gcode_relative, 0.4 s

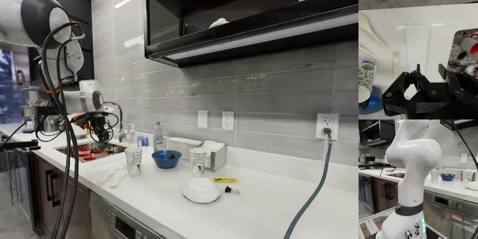R 469 -469 143, 21 -26 -94, 98 5 20, 50. Camera -433 -109 358, 67 -74 -10, -74 -67 0

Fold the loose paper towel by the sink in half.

G91 G1 X-1.8 Y-0.9 Z-2.1 A0.0 B-0.1 C-0.2 S49.8
